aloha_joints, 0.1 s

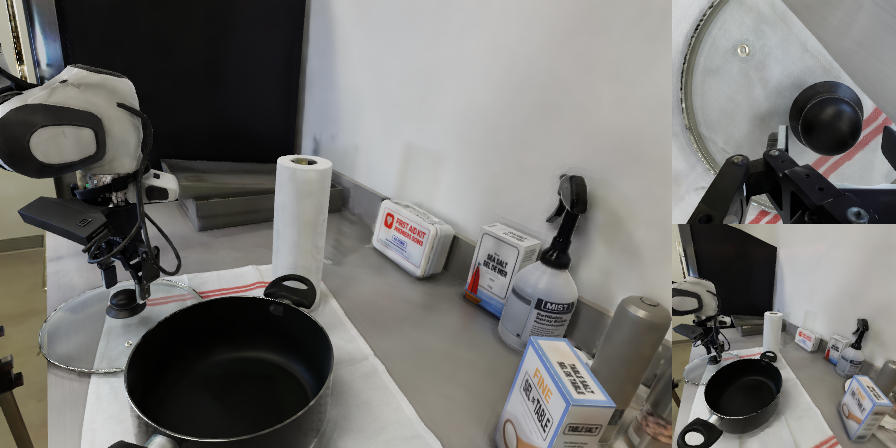R joints 4 15 8 -155 -11 169 -10, 384 106 61, 0 1 -100, -54 84 1, 69. Camera 337 -531 448, 54 75 -39, 83 -55 9
[0.064, 0.257, 0.139, -2.702, -0.195, 2.953, -0.169, 0.79]

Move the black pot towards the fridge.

[-0.017, 0.080, 0.214, -2.709, -0.086, 2.773, -0.328, 0.79]
